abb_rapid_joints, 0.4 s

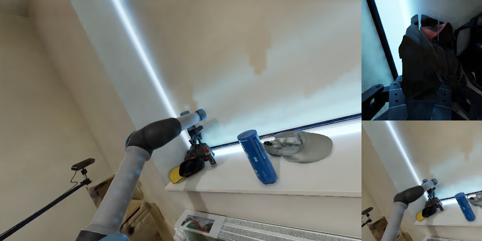R joints -160 -30 35 -102 -82 112, 777 463 116, 8 17 -98, -100 2 -7, 44. Camera 39 -376 402, 63 77 -3, 68 -58 -45
MoveAbsJ [-159.8,-30.2,34.7,-101.9,-82.3,111.7], vmax, fine, tool0;
g_MoveTo 43.9;

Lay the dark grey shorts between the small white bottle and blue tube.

MoveAbsJ [-160.0,-30.4,35.2,-102.2,-81.8,111.7], vmax, fine, tool0;
g_MoveTo 0.0;
